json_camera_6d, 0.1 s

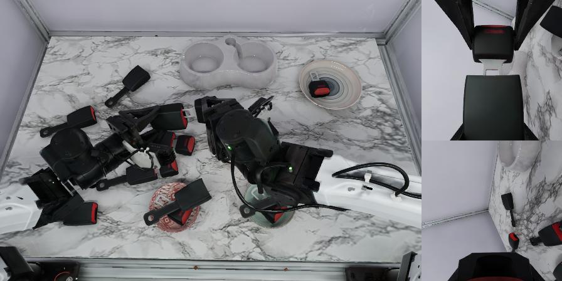R -3 -59 585, -44 -56 70, 14 73 67, 53. L -108 -42 594, 71 -57 42, 19 72 67, 49. Camera 720, -1 -44 -90
{"right": {"position": [-0.003, -0.059, 0.585], "rotation": [0.886, -0.392, 0.247, 0.139, 0.733, 0.666], "gripper": 0.053}, "left": {"position": [-0.108, -0.042, 0.594], "rotation": [0.683, 0.396, -0.614, 0.185, 0.718, 0.670], "gripper": 0.049}}

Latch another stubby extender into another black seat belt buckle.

{"right": {"position": [-0.056, -0.036, 0.574], "rotation": [0.801, -0.473, 0.368, 0.131, 0.737, 0.663], "gripper": 0.012}, "left": {"position": [-0.087, -0.036, 0.570], "rotation": [0.586, 0.479, -0.654, 0.186, 0.706, 0.683], "gripper": 0.005}}
